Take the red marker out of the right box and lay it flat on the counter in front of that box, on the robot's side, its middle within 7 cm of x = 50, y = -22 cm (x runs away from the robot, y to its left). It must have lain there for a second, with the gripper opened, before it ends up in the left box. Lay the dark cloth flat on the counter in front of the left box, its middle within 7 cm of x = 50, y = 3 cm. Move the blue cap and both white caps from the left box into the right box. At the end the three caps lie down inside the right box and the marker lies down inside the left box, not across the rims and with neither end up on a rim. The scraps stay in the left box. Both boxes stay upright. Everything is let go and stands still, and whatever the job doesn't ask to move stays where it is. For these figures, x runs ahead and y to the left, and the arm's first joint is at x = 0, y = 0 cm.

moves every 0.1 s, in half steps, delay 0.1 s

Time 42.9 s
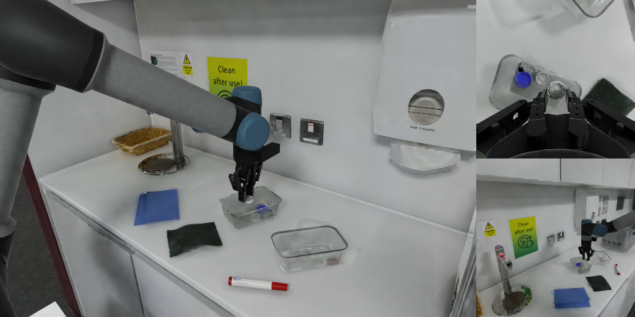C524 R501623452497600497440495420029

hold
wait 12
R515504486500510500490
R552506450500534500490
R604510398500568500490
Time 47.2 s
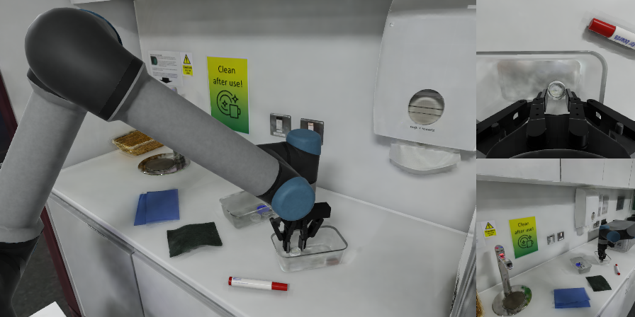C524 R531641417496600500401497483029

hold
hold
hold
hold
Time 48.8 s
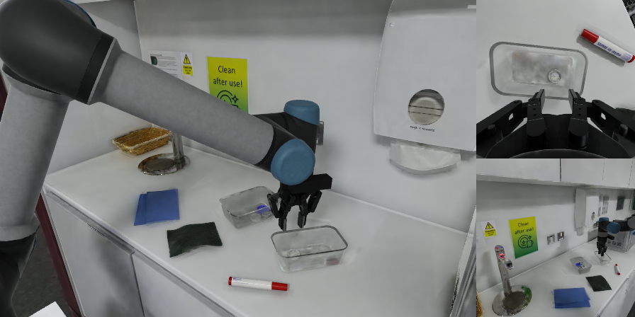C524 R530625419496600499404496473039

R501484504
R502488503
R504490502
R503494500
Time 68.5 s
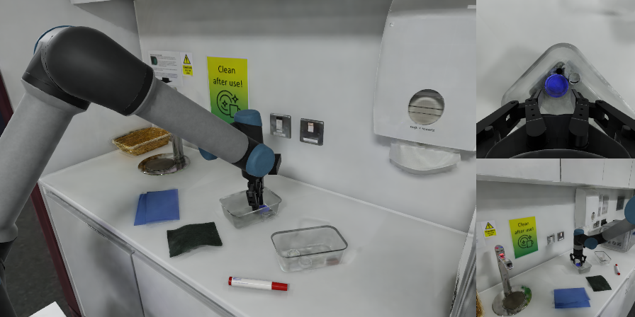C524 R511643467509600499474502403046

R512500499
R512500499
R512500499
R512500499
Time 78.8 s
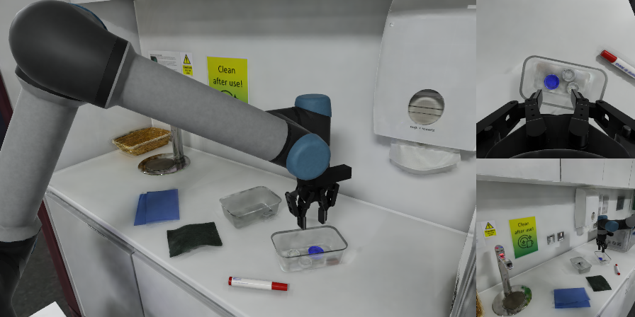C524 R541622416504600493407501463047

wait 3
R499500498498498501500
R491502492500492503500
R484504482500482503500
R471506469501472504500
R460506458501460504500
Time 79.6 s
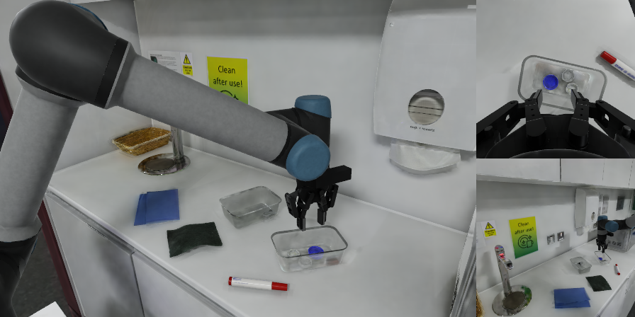C524 R541623416503600493408500460047

R447506447504450505500
R435508439504442505500
R426510433504434505500
R417512427504428505500
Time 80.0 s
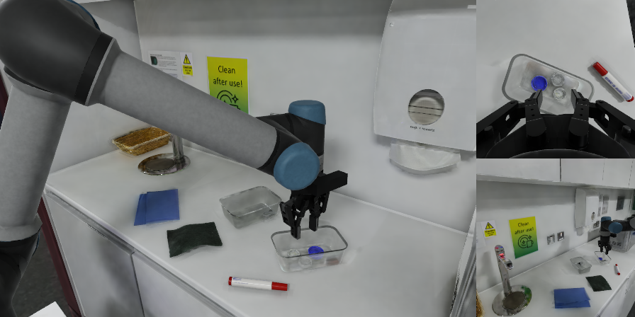C524 R535624410502600494418499443047

R411514427504424505500
R407516428505422506500
R404516430506422505500
R405518434505426504500
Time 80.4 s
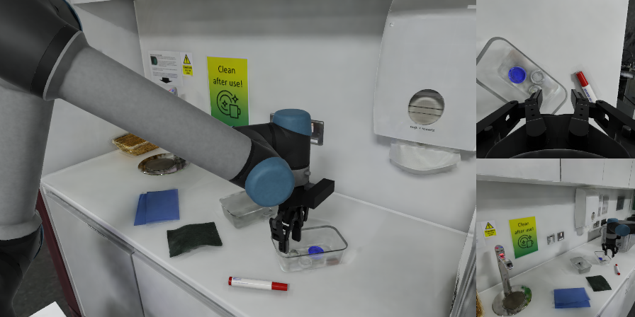C524 R525626401501600496439498421047

R408516439507430502500
R414516447506436501500
R423514455506444501500
R436512463504454502500
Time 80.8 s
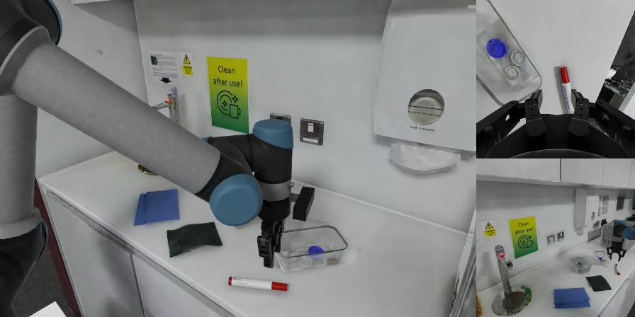C524 R514629394500600499466499406047

R452508474503466500500
R469504483503478500500
R483500491502488499500
R491498494
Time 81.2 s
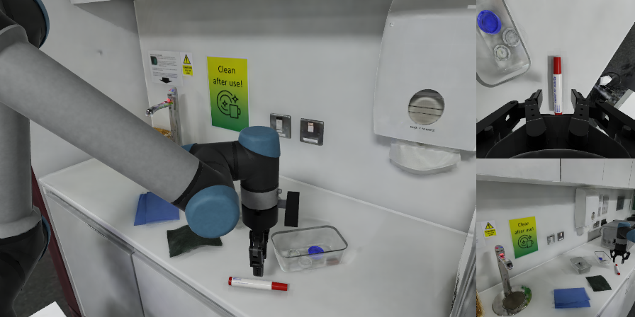C524 R508630391499600500481500402047

R495496496
R498496497
R499496498
hold
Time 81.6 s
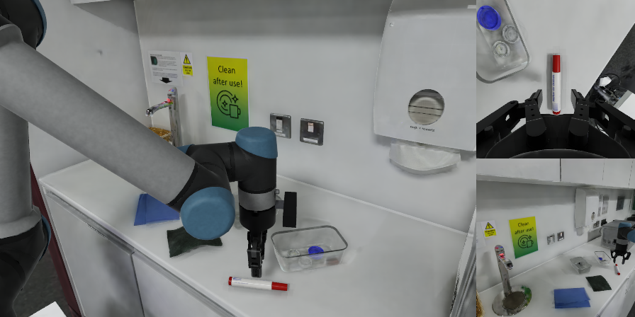C524 R507630390500600500483500401047

hold
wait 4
R503528500
R501578502
R498604501
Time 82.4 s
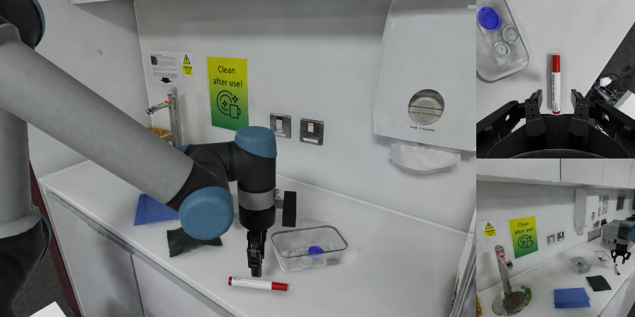C524 R507630390500600500483500401047

R498594501
R496570501
R496542501
R496524501
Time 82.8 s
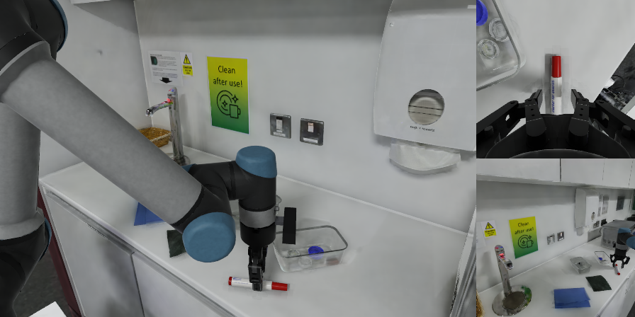C524 R507641390501600500483501402047

R496514501
R496510501
R497506502
R498504501
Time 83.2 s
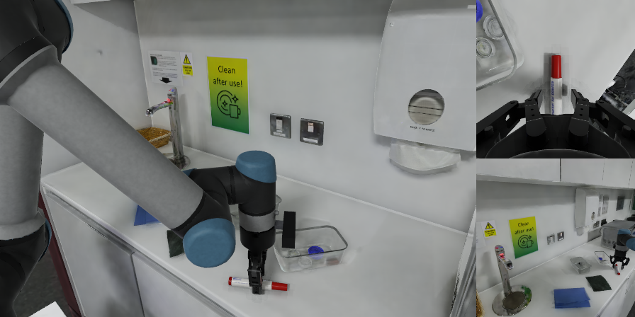C524 R507643390500600500483500402047

hold
hold
hold
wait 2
R502496499500500500460
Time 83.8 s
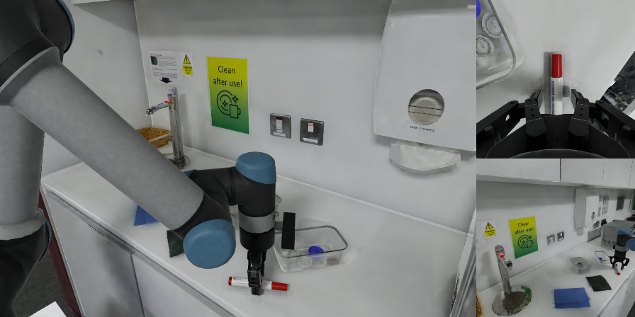C524 R507643390500600500483500401047

R502496499500500500460
R502494499500500500460
R502492499
R502466499500500500460
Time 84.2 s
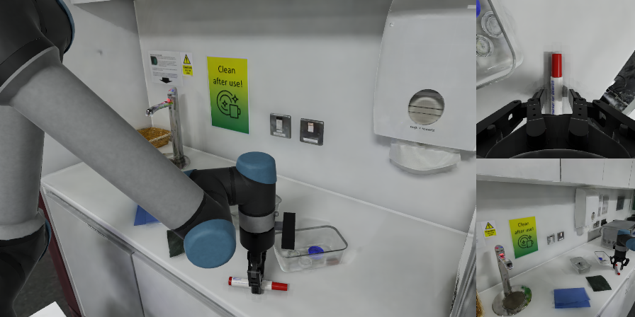C524 R506643390500600500483500401033

R502438499500500500474
R501412514500484500483
R501392527500468500483
R500382556500452500483
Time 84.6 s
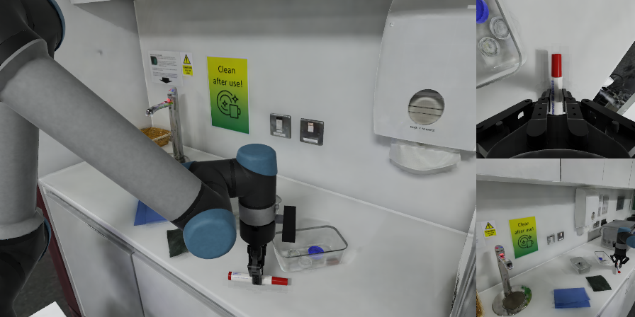C524 R506637391499600500484500401017

R499376578502442499490
R499402568500454497490
R499432551500466497490
R499458531500480497490
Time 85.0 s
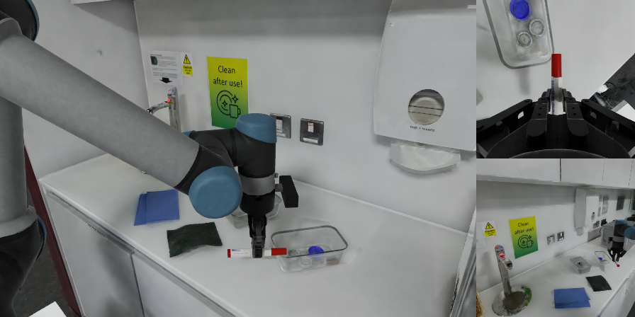C524 R507624398499600500504500400017

R499478516500490500490
R500488507
R501492504
R501496502
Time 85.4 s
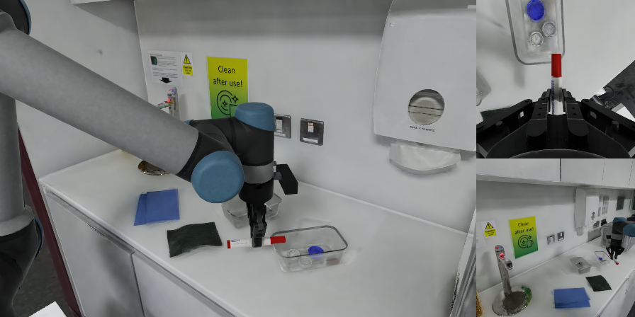C524 R506621400499600500510500401017

hold
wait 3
R505500524500490500490
R520502588500464500490
R528506682500426500490
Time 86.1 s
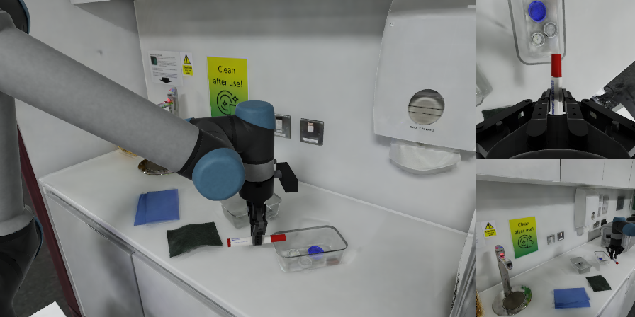C524 R507620402499600500512500401017

R523514777500390500490
R516516745500404500490
R493526787500390500490
R484524713500420500490
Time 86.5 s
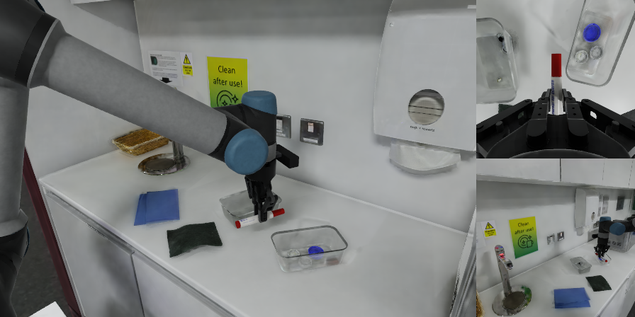C524 R510620427500600500546500411017

R467530727498416501490
R461530693498428501490
R466526644498446501490
R474520595498466501490
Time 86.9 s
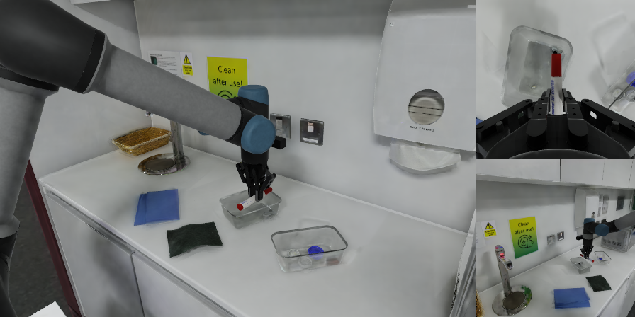C524 R508623453500600500573500432017

R484516552498482501490
R491512524498492501490
R496510511
R496508505
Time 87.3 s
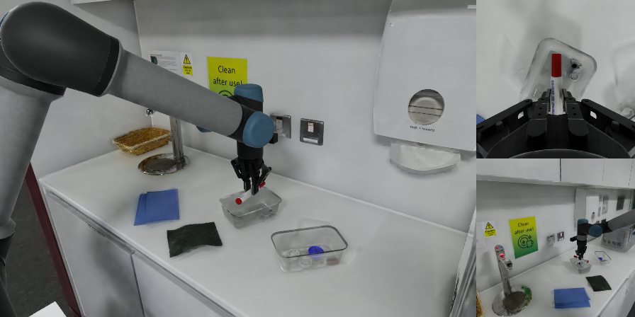C524 R506624462500600500580500440017

R498508501
R499506498
R499504498
hold
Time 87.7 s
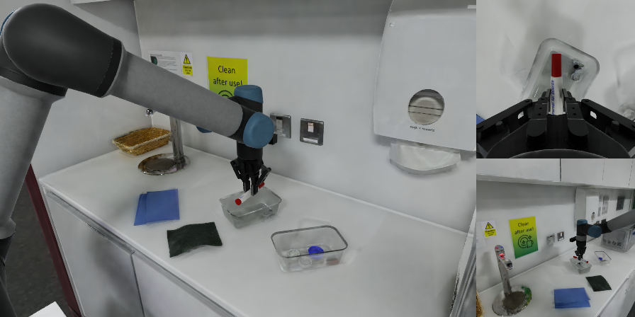C524 R505625463500600500580500441017

hold
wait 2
R502534499
R502600499
R500632500
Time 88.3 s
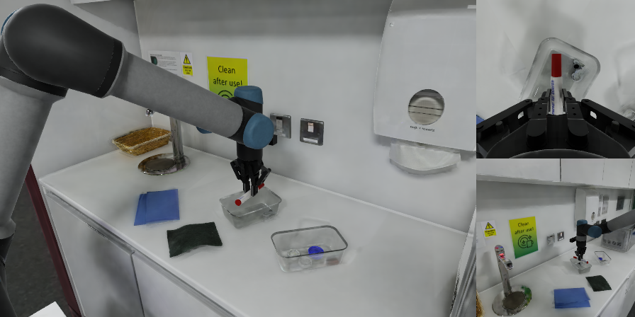C524 R505626462500600499580500441017

R499618498
R499586498
R499550498
R500526500
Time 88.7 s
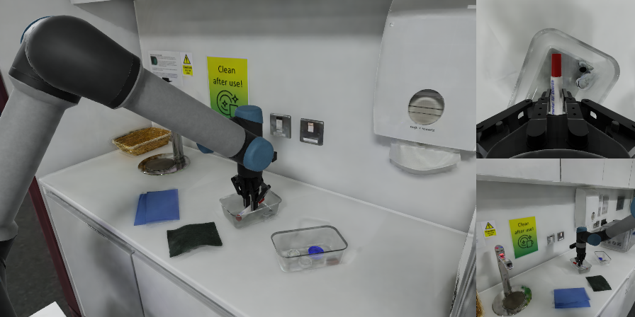C524 R505639462500600499580500441017

R500512500
R500506500
hold
hold
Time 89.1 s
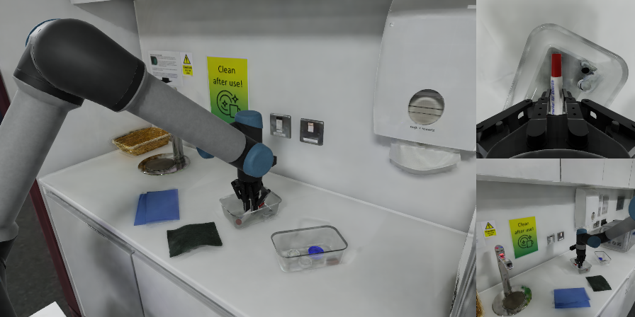C524 R505642462500600499580500441017

R500496500
R500496500
R500496500
R500496500
R500494500500498500514
R500494500500498500511
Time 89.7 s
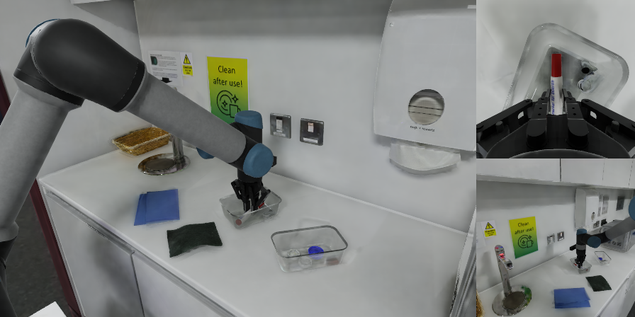C524 R505642462500600499580500441017

R502456499500498500511
R503420500502500499511
R503384500502500499511
R504362502
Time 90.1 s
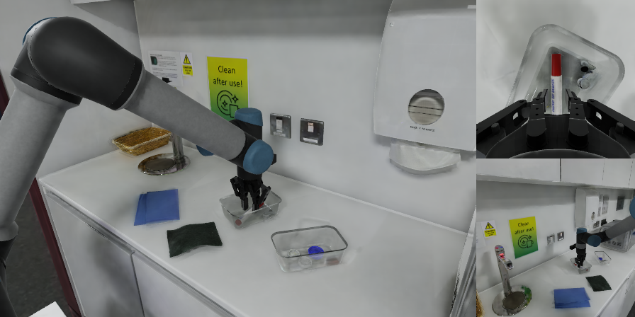C524 R505639462499600499581500441028

R501386502
R501418502
R501450502
R501472502
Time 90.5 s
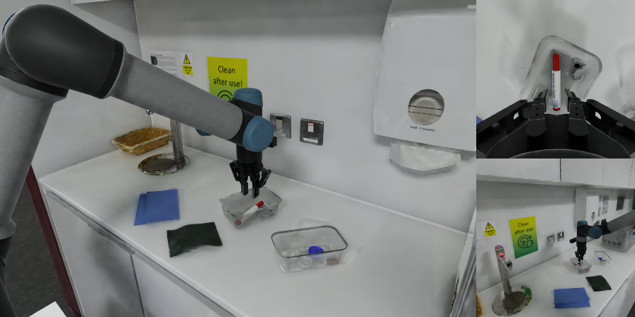C524 R505626462500600499581500441028

R502482503
R502490503
R501494502
hold
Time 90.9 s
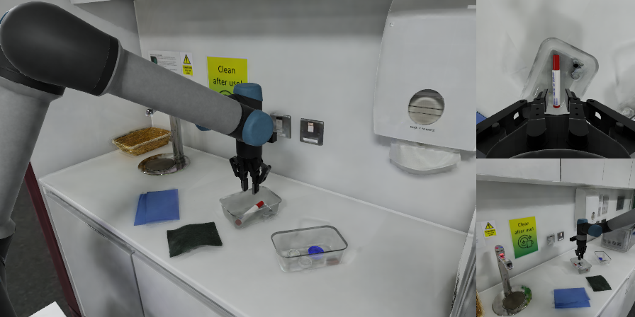C524 R505623462500600500581500441028

hold
R500504500
R502504499
R502504499
R500504500
R500504500
R499504498
R499504498
R499504498
R499504498
R500504500
hold
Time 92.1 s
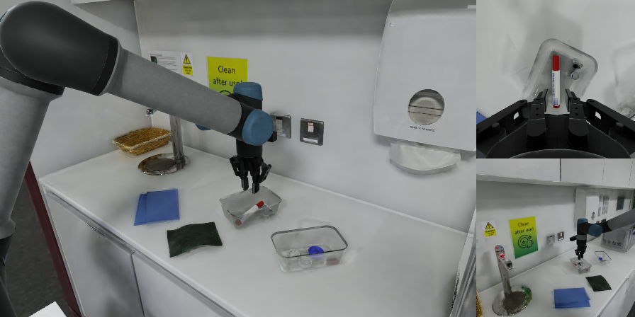C524 R505623462500600500581500441028

hold
hold
hold
hold
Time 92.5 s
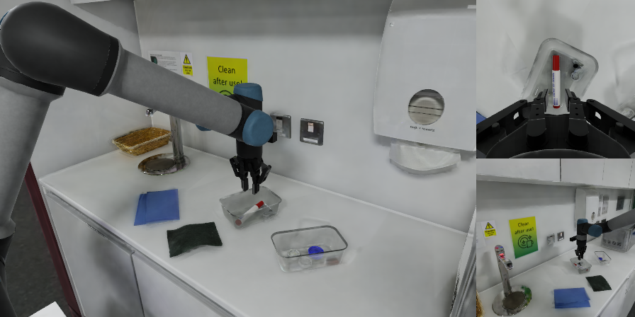C524 R505623462500600500581500441028

hold
R500478500500500500540
R500458500500500500540
R492426486500500500540
R485398474500500500540
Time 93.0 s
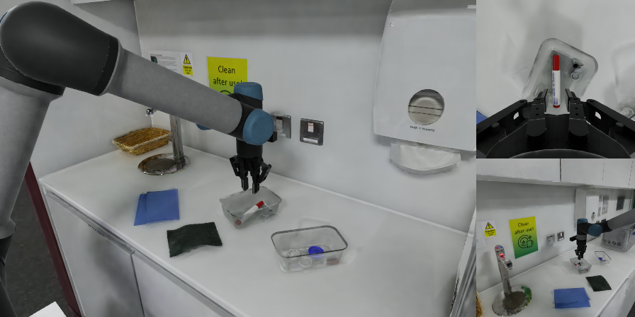C524 R505622462500600500581500441031

R472378446500500500540
R460366425500500500536
R465394434502500499522
R472424451502500499518
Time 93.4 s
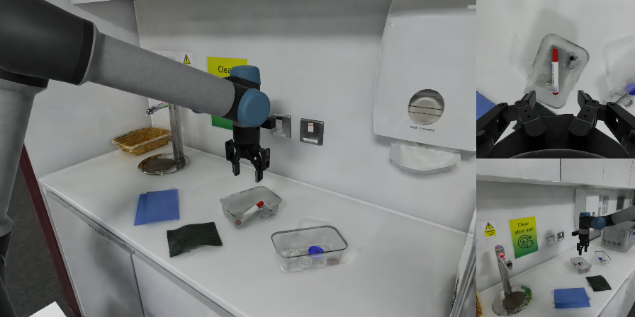C524 R503609457499600500581500441069

R483454471500500500515
R488474484500500500506
R494486492
R495492496
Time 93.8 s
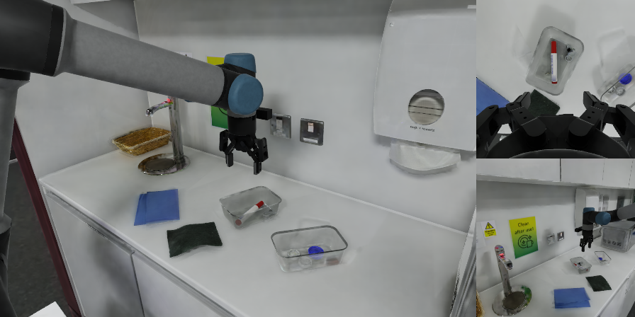C524 R500603453500600500580500441085

R498494497
R499496498
hold
hold
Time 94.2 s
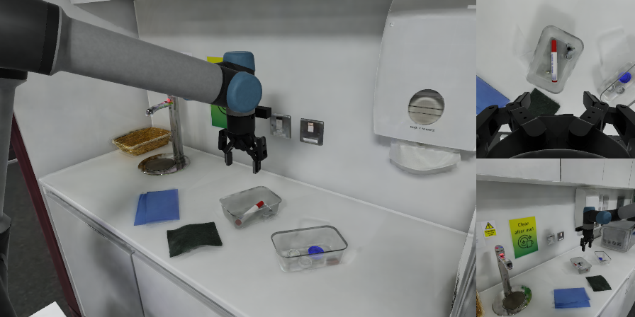C524 R500602452500600500580500441085

hold
hold
hold
hold
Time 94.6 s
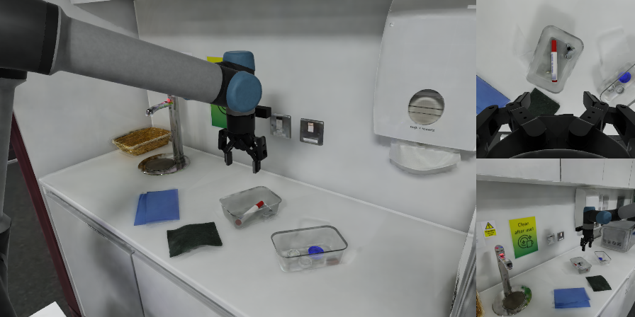C524 R500601452500600500581500441085

hold
hold
hold
hold
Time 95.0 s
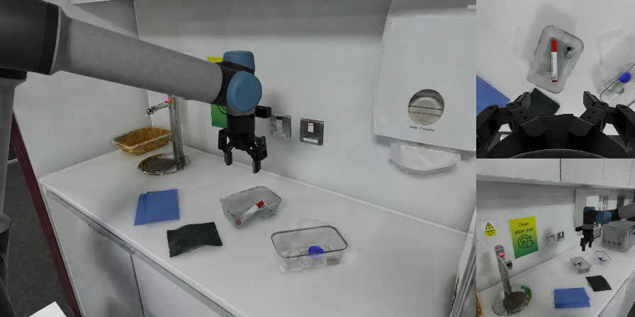C524 R500601452500600500581500441085

hold
hold
hold
hold
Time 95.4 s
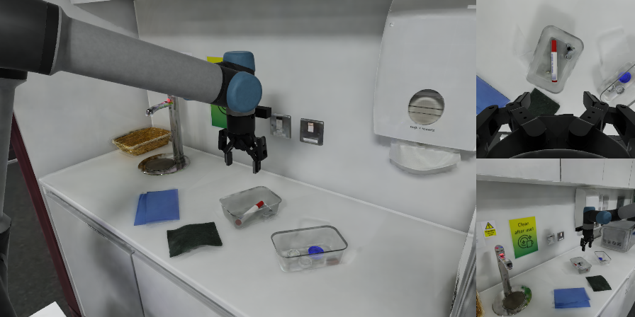C524 R500602452500600500581500441085

done
